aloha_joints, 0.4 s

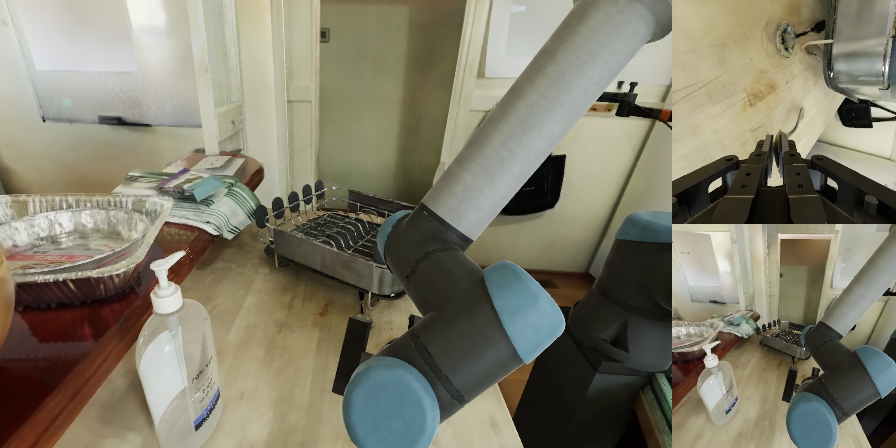R joints -163 -63 118 -106 -132 51, 368 82 56, -26 -78 -58, -18 -55 82, 6. Camera 480 490 474, 4 -90 -44, -100 -6 3
[-2.842, -1.093, 2.066, -1.853, -2.301, 0.894, 0.08]

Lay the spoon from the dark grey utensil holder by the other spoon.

[-2.838, -1.075, 2.075, -1.880, -2.305, 0.891, 0.25]
